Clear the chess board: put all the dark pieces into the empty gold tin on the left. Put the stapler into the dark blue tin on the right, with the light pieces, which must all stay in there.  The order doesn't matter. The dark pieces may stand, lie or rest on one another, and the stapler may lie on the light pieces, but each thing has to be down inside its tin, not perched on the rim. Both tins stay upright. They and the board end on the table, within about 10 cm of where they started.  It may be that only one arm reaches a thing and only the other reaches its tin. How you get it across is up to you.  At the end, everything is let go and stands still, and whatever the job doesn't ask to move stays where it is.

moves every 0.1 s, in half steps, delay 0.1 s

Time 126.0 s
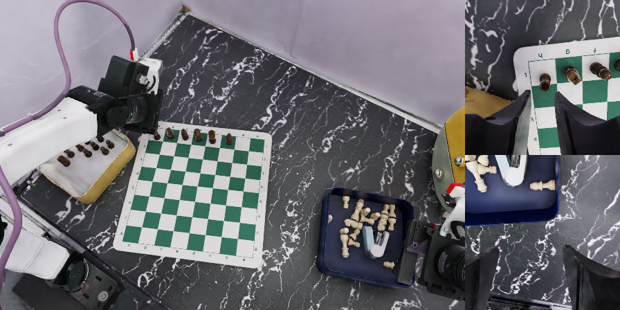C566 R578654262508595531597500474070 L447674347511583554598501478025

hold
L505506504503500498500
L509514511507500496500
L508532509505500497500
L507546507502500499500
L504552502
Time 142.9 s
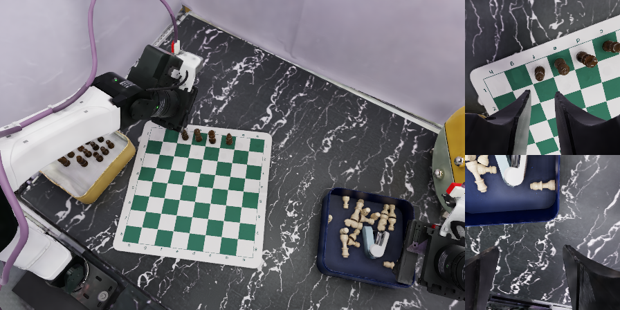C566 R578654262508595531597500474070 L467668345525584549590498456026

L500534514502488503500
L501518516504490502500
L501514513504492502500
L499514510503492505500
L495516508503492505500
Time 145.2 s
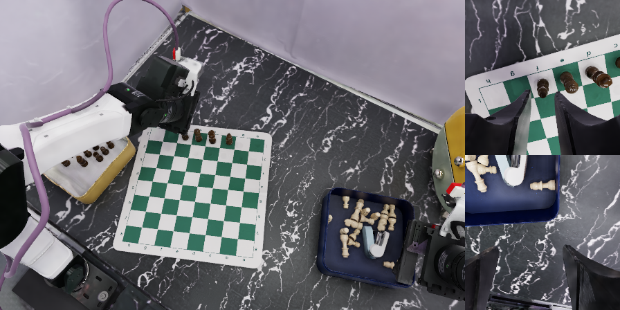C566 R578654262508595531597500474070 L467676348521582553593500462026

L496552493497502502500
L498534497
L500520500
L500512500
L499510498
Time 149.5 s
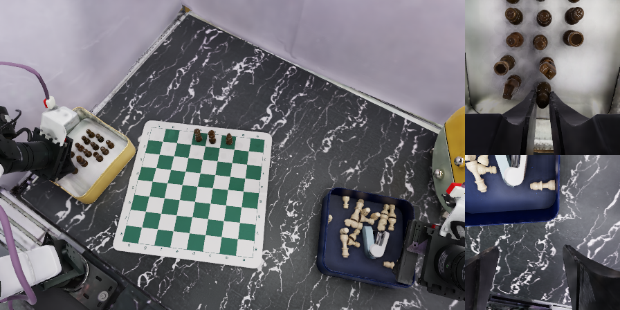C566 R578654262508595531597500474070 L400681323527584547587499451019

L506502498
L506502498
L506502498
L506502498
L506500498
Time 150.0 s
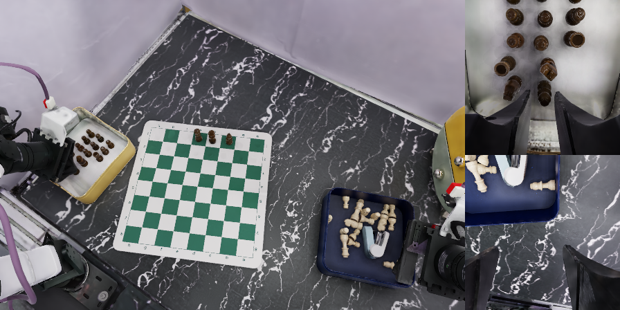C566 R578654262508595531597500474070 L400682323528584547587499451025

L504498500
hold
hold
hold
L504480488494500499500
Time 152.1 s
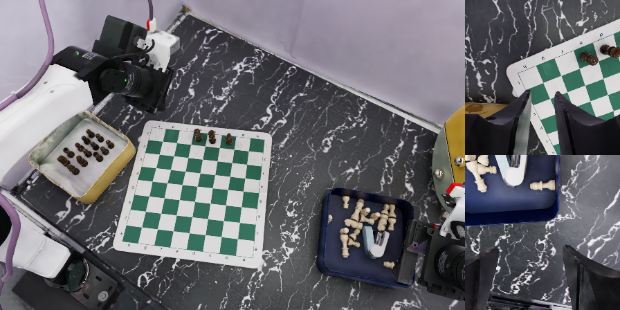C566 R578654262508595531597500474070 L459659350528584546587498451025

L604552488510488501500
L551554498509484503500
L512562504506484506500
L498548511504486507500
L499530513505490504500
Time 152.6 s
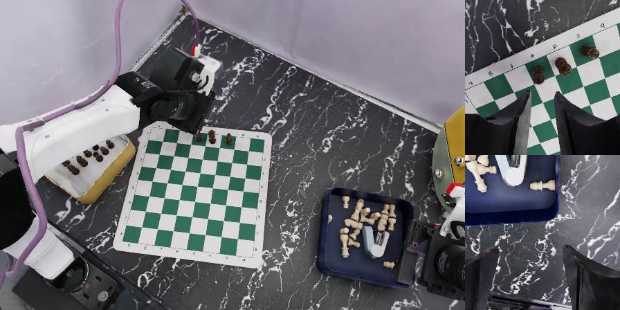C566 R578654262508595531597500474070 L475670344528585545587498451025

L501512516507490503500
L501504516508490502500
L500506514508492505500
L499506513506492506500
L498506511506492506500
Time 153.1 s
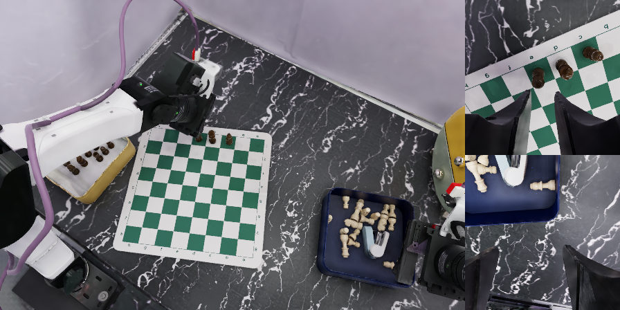C566 R578654262508595531597500474070 L476671344528584546587497452025

L498506511506492506500
L498504511506492506500
L497504509505494504500
L500500504
hold
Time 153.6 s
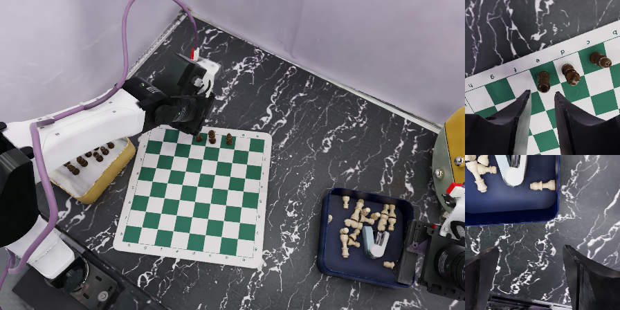C566 R578654262508595531597500474070 L475672346524584549589500455025

hold
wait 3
L504506502501502497500
L507512507502502496500
L506528506
L503546501
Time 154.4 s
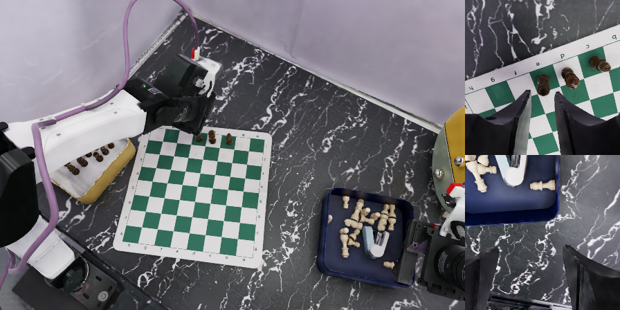C566 R578654262508595531597500474070 L476673347525582551590500455025

L498550497498502501500
L498544497497502502500
L502526499
L503514501
L500506500
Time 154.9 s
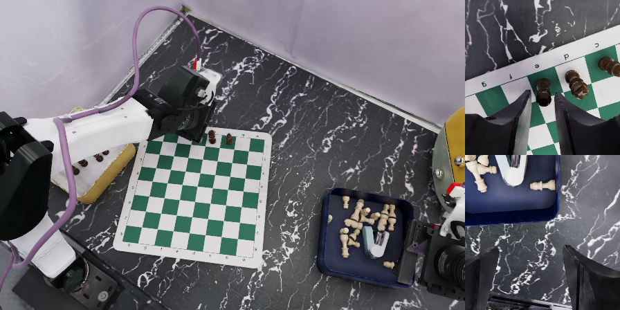C566 R578654262508595531597500474070 L475680346524584549590501455025

L500504500
L499504498
L499504498
L498506497
L498504497
L499504498
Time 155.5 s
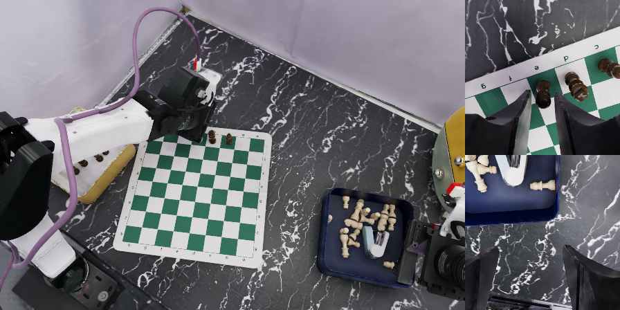C566 R578654262508595531597500474070 L475680346524583550590501455025

hold
hold
hold
L502500499499502498475
L502500499500502500475
L502500499500500500485
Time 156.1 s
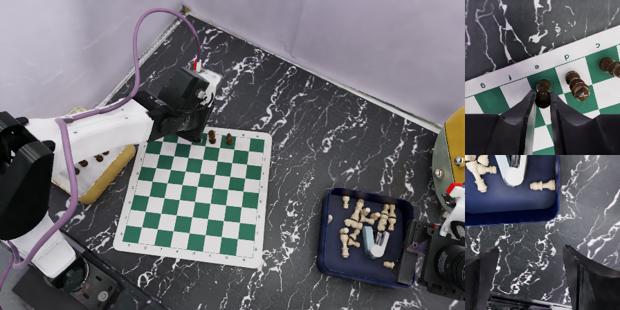C566 R578654262508595531597500474070 L475681346524584549589501455014

L502500499500500500487
L500500500500500500487
L498500501500500500487
L488488489495504503490
L475476476490510507490
L442438466489514505490
L405402456488516503490
L366366463496514498490
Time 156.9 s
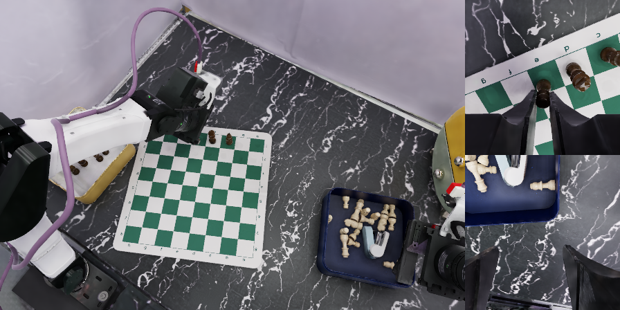C566 R578654262508595531597500474070 L472679344524586545587501451014

L343348468505514492490
L332390461506514494490
L331438452503512498490
L351490461501508502490
L375512476503504501490
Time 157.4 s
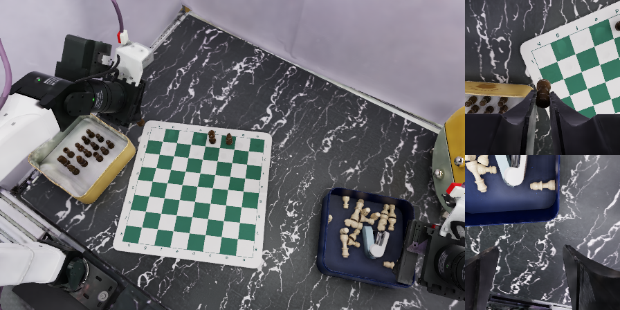C566 R578654262508595531597500474070 L441656343528581552588501452014

L424542489503506498490
L462566496503508498490
L494578494502510496490
L503578498504508495490
L506568501502506496490
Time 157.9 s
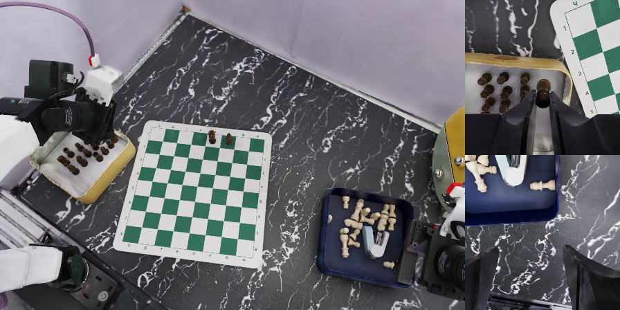C566 R578654262508595531597500474070 L427671338527584548587500452014

L503558501502504496490
L500530507503500498490
L497514509
L498500511506498498514
L497498507503500498512
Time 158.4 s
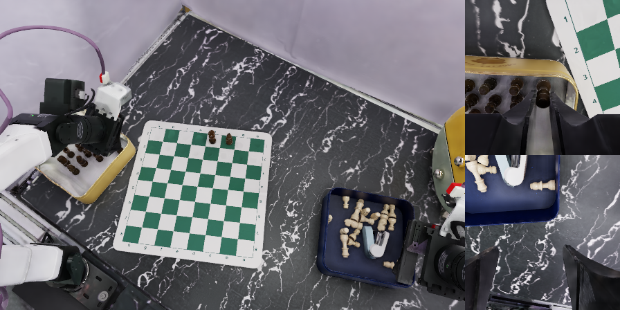C566 R578654262508595531597500474070 L427679337527584547587500451014

L497498502502500499511
L498500501
hold
hold
hold
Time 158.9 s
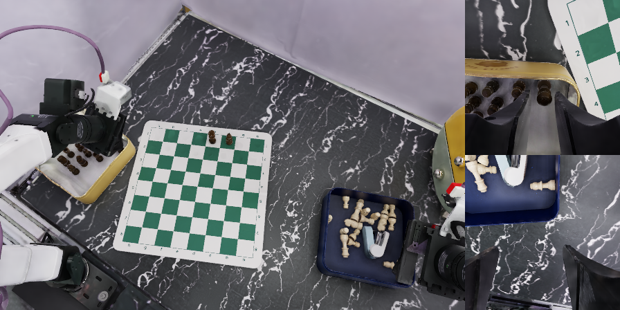C566 R578654262508595531597500474070 L427679338527584548587500450026

hold
hold
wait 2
L499484487494498499500
L498466475488498500500
L501426487488494500500
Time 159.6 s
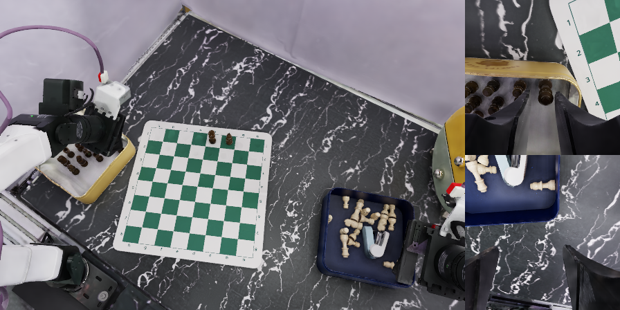C566 R578654262508595531597500474070 L426679337527584547587499451026

L506380506496490500500
L543346551508488502500
L574340571514488503500
L623386568507490503500
L647442558497490502500
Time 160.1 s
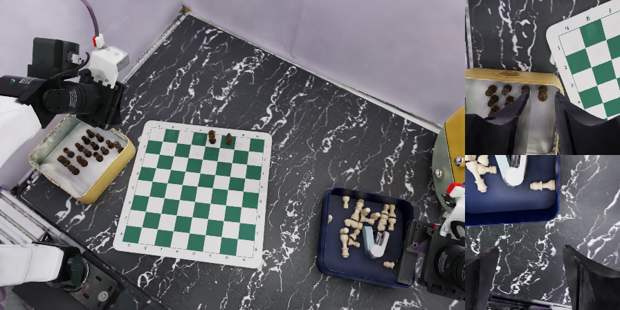C566 R578654262508595531597500474070 L434656346528581551587501452026

L661486536494488502507
L671494525498486501507
L673508502504488500505
L672522486508490497500
L631550470504492500500
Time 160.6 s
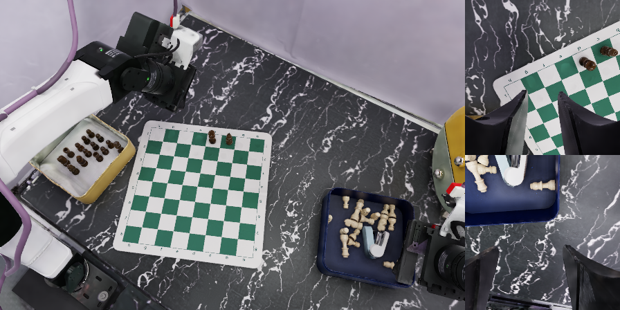C566 R578654262508595531597500474070 L469657351530583547585500447032

L596564469504492500500
L547556484506490501500
L513554494505488504500
L500536504506488501500
L503520505504490500500
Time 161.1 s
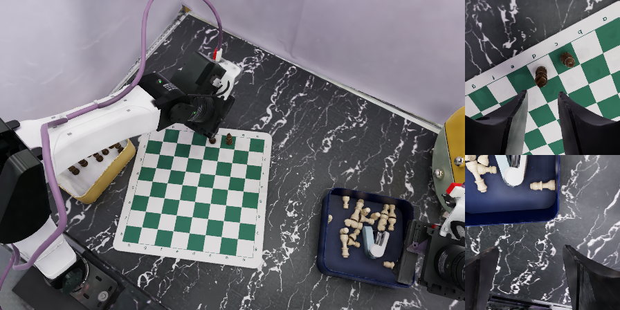C566 R578654262508595531597500474070 L484670343529585544583500445032

L503504508506492498500
L505496508506494498500
L504496507504494500500
L502496503504494502500
L502496503504494502500
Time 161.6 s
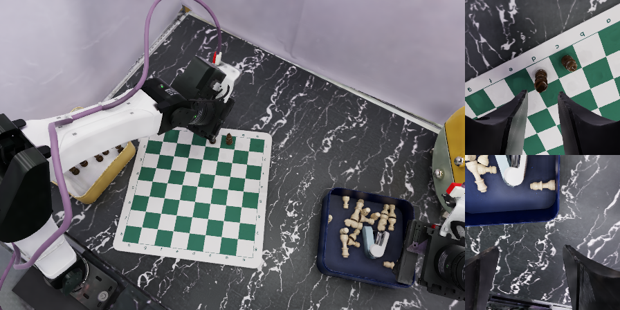C566 R578654262508595531597500474070 L484672343530584545584499446032

L502496503504494502500
L500496504504494502500
L500496504
L502496503
L504496502
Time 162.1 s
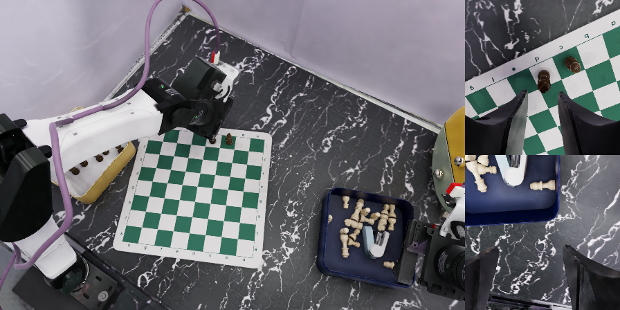C566 R578654262508595531597500474070 L484672344528584546586500448032

L504494502
L504494502
L504494502
L504494502
L506500506502502496500
L509508511506502494500
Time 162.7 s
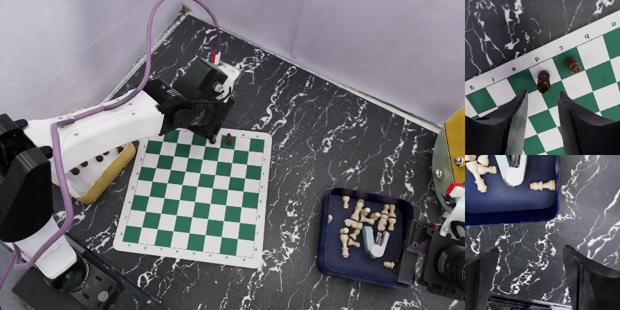C566 R578654262508595531597500474070 L484672344527584547586501449032

L507526507504502495500
L502544503501502497500
L493558493497502502500
L490560488493502504500
L491544489495502503500
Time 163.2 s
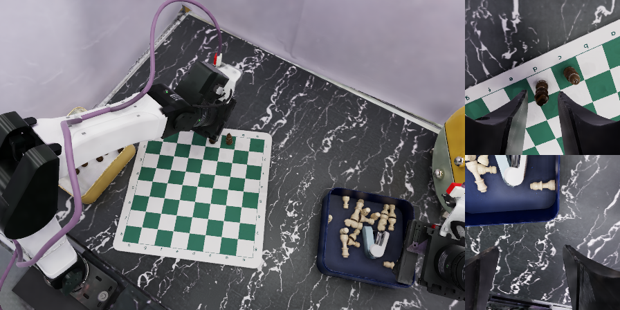C566 R578654262508595531597500474070 L485677345528583548586501449032

L492530491
L493520493
L492518491
L492516491
L491518489
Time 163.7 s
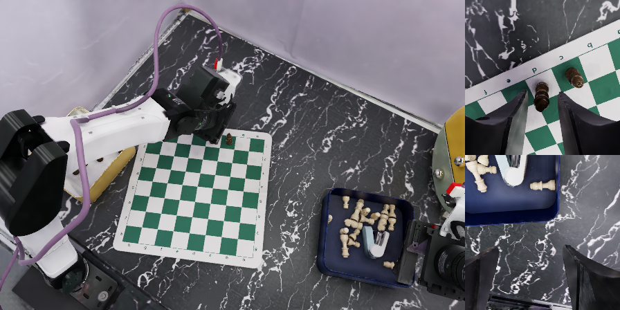C566 R578654262508595531597500474070 L485678345529583549586501449032

L491518489
L491516489
L497508495
L499500498
hold
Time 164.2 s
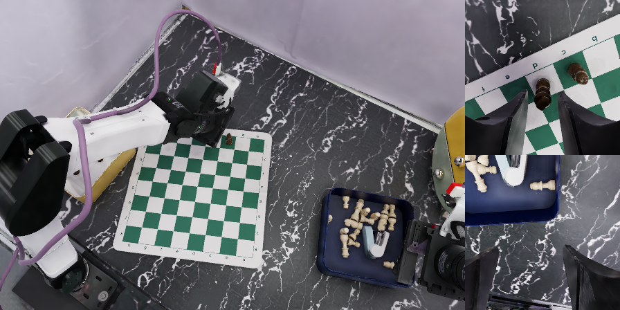C566 R578654262508595531597500474070 L484681344528584547586501449032

hold
hold
L502500499500500500468
L502500499500500500468
L500498500500500500480
L500498500500500500486
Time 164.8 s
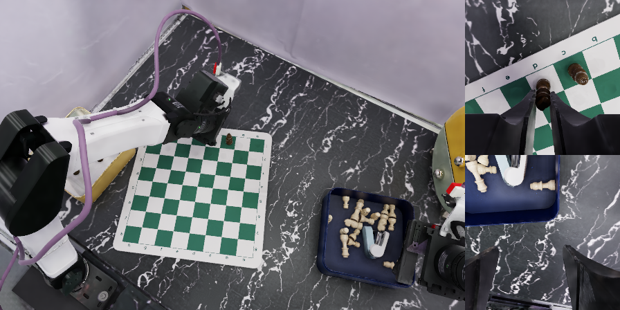C566 R578654262508595531597500474070 L484681344528584548586501448015

L500500500500500500486
L500498500500500500486
L485486488495504503490
L469472477490508507490
L432432468490510507490
L392394465491510504490
L354362473500508496490
L332356475506506494490
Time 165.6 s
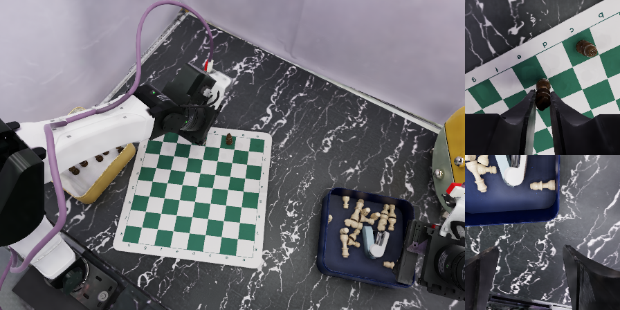C566 R578654262508595531597500474070 L473669342529585545584500446015

L320408457503508498490
L321460440497512502490
L325502439498508504490
L332510454503504501490
L364536474504500500490
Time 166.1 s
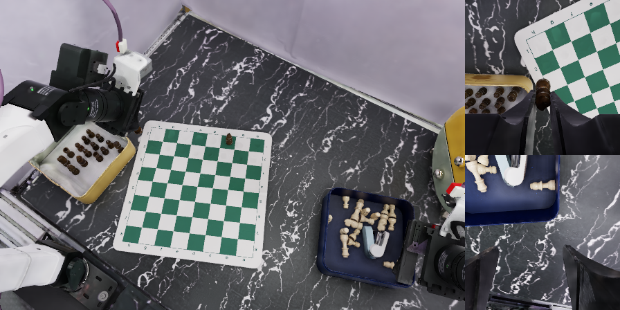C566 R578654262508595531597500474070 L436657337529582550587500450015

L395560489506500498490
L449588490502506499490
L481598493499508498490
L501580497501508497490
L504566502500506496490
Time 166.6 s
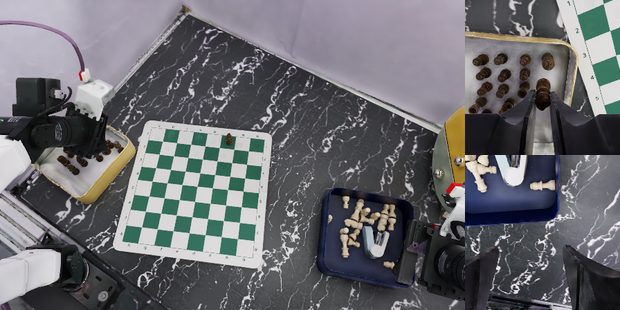C566 R578654262508595531597500474070 L422674331527584547588499452015

L502540506503502498490
L498520511504500500490
L498506511504500500514
L497502509502500499511
L498504504500500500510
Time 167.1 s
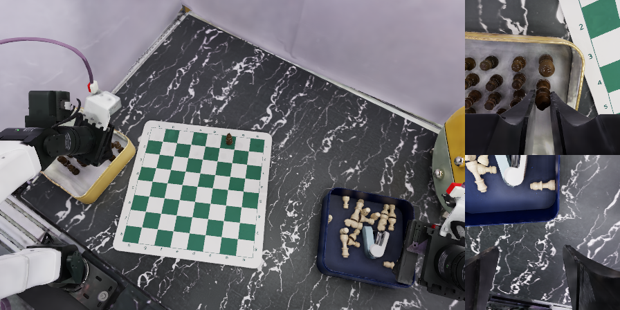C566 R578654262508595531597500474070 L422679331527583548587499451021

L497504502
hold
hold
hold
hold
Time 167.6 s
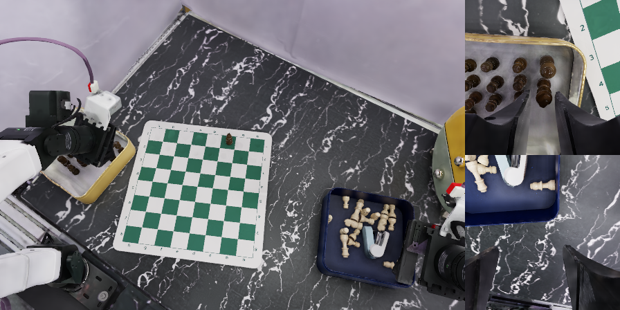C566 R578654262508595531597500474070 L422679331527583548587500451026

hold
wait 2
L502480489494500499500
L500464478489498498500
L503420491490494499500
L509378511497490499500
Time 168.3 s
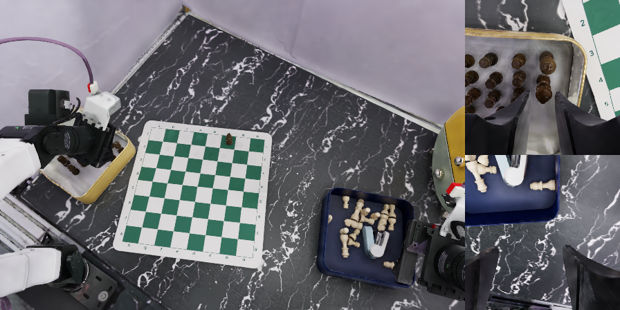C566 R578654262508595531597500474070 L422678330527585545587498451026

L542352554507492500500
L572348582511492502500
L619400585502496503500
L641456578492494503500
L655498552486492504500
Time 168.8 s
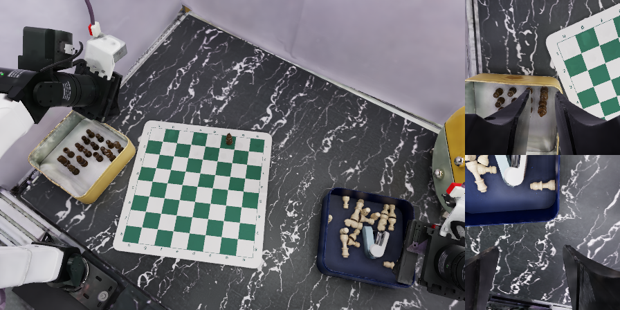C566 R578654262508595531597500474070 L439652349530580552586502448026

L661506539489492505500
L673490529498490501500
L684476524508490497500
L683506492508494497500
L677538464505496497500
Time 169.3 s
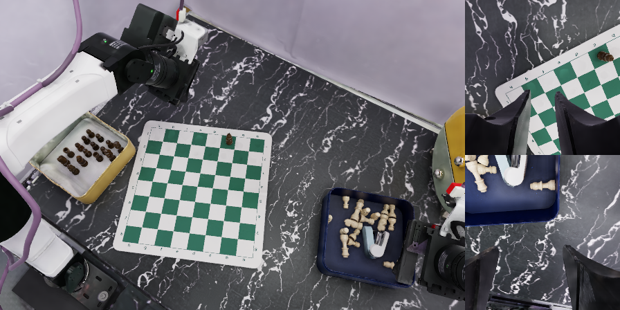C566 R578654262508595531597500474070 L476654354533582547582500443026

L636572448503496501500
L601584449503496501500
L550576470504492502500
L513570487502488503500
L501544502503488501500
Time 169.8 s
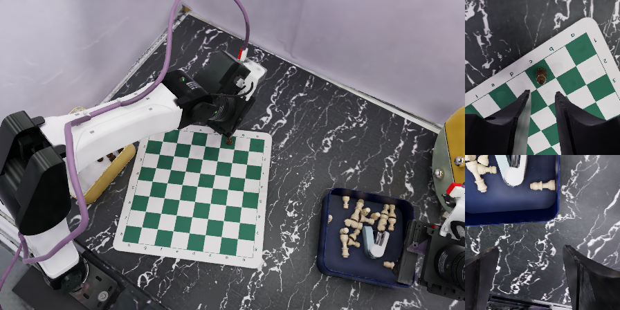C566 R578654262508595531597500474070 L495669342534584542579500438026

L499526503503492498500
L502508503504494500500
L502502503504494500500
L502498503504494500500
L501498502503494501500
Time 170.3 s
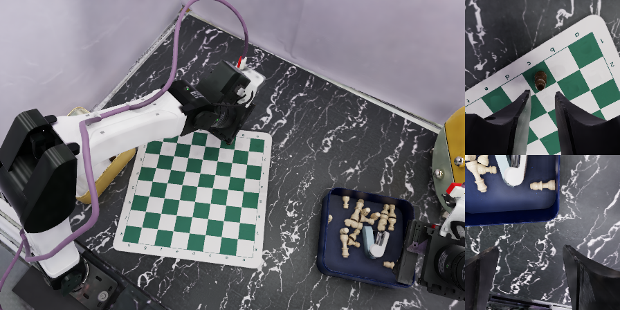C566 R578654262508595531597500474070 L495674342533584543579500439026

L498500501503494501500
L498500501503494501500
L498500501503494501500
hold
hold
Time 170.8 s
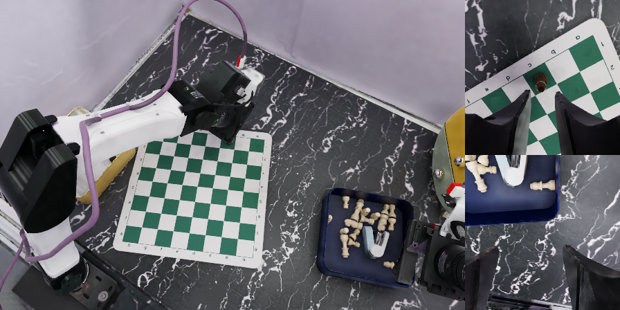C566 R578654262508595531597500474070 L495674343533584544581500441026

hold
hold
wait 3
L507504503502502499500
L509512506504502495500
L508530505502502496500
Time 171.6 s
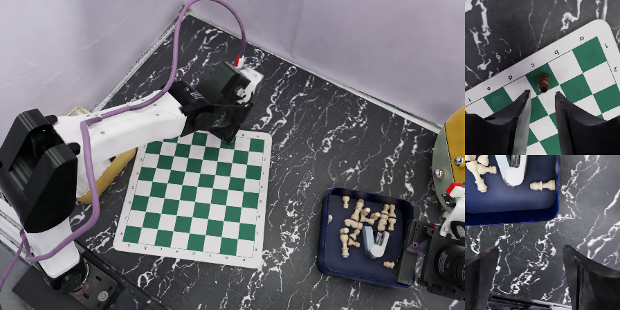C566 R578654262508595531597500474070 L495674344532583546582500442026

L504546502
L503548501498502501500
L502548499
L503536501
L501524502498502501500
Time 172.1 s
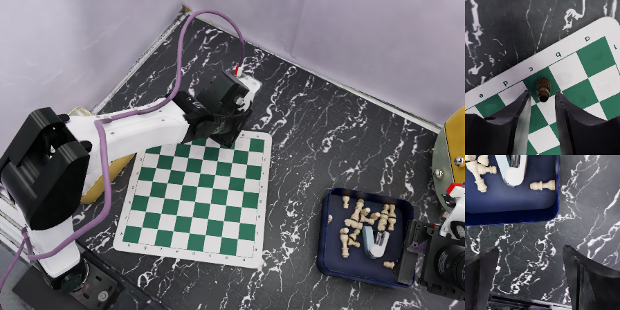C566 R578654262508595531597500474070 L495681343532583545582500442026

L504512502
L504508502
L504508502
L504506502
L503508501
L503506501
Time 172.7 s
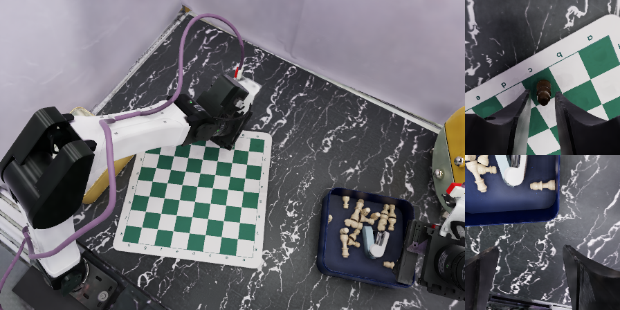C566 R578654262508595531597500474070 L495683343531584545582500442026

hold
L504498502
L504496502
L504496502
L504496502
L504496502
L502496503
L502496503502500499474
L502496503502500499474
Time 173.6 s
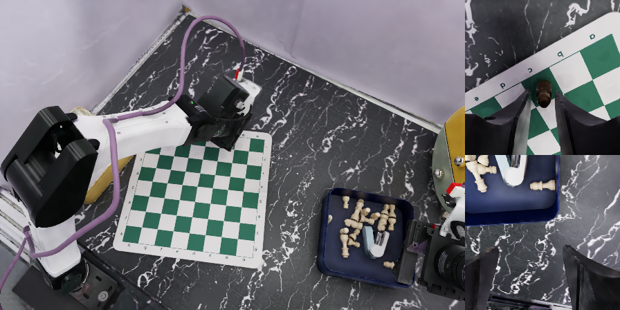C566 R578654262508595531597500474070 L494684343531584545582501442016

L502496503502500499485
L501496502500500500487
L501496502500500500487
L500498500500500500487
L484488489496502505490
